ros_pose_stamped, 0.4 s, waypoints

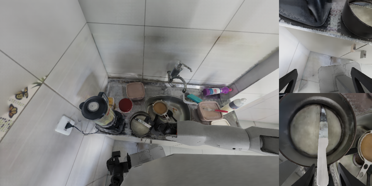R 317 -87 251, 40 24 -89, 67 -74 10, 39. L 189 168 257, 64 -9 -76, -13 -99 1, 89. Base. Head -15 60. Camera 175 43 1035, 48 -12 -87, -26 -97 0
right_pose: {position: {x: 0.3174, y: -0.0866, z: 0.2511}, orientation: {x: -0.901, y: -0.362, z: -0.235, w: 0.039}}
right_gripper: {position: 0.0391}
left_pose: {position: {x: 0.1888, y: 0.1683, z: 0.2568}, orientation: {x: 0.937, y: -0.060, z: 0.344, w: 0.028}}
left_gripper: {position: 0.0893}
base: {forward: 0.0000, left: 0.0000, turn_left: 0.000}
head: {pan: -0.264, tilt: 1.055}

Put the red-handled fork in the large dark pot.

right_pose: {position: {x: 0.3003, y: -0.1420, z: 0.2865}, orientation: {x: -0.899, y: -0.375, z: -0.221, w: 0.055}}
right_gripper: {position: 0.0396}
left_pose: {position: {x: 0.1888, y: 0.1685, z: 0.2565}, orientation: {x: 0.936, y: -0.060, z: 0.345, w: 0.027}}
base: {forward: 0.0001, left: 0.0001, turn_left: 0.001}
head: {pan: -0.264, tilt: 1.057}
